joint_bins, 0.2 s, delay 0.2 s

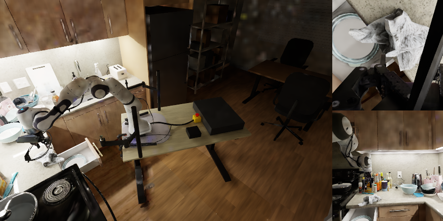R joints 23 32 -7 -87 4 122 116, 685 204 150, 5 1 -100, 98 -17 4, 60. Camera 6 1241 1117, -20 -78 -60, -97 25 0

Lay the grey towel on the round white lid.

128 132 129 125 129 135 128 175
